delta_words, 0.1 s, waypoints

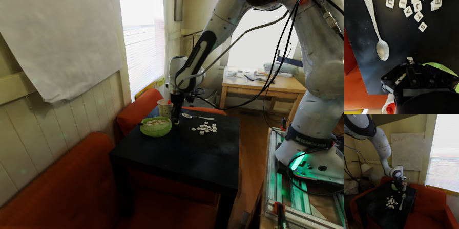R 27 491 850, 0 100 1, -32 1 -95, 17. Camera 518, 0 47 88, 100 0 0

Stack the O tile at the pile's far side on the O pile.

R left 1 down 3 tipnear 1 tipright 1 close 17
